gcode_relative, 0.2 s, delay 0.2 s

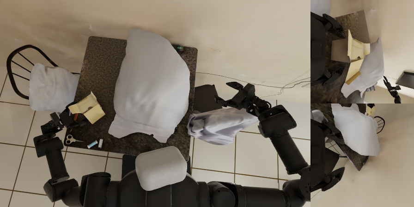R 501 -329 202, 60 56 -57, 68 -73 1, 92. L 427 419 44, 59 -75 -31, -78 -62 0, 92. Camera 131 11 1278, 26 0 -97, 1 -100 0

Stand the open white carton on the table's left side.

T1 G91 G1 X0.0 Y0.0 Z0.0 A0.0 B0.0 C0.0 S92.3
T2 G91 G1 X-19.4 Y25.0 Z19.2 A-0.1 B0.1 C0.1 S92.4
